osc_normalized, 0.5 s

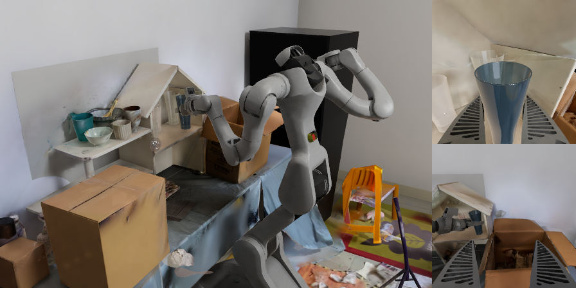R 263 -324 565, 93 3 -37, 2 -100 -2, 118. L 653 -120 395, 76 -56 -32, -58 -81 5, 84. Camera -683 1458 956, 55 -76 -34, -81 -58 0

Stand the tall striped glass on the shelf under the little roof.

[0.000, 0.000, 0.000, 0.000, 0.000, 0.000, -0.97, -0.003, -0.002, -0.007, 0.000, 0.000, 0.000, -0.32]
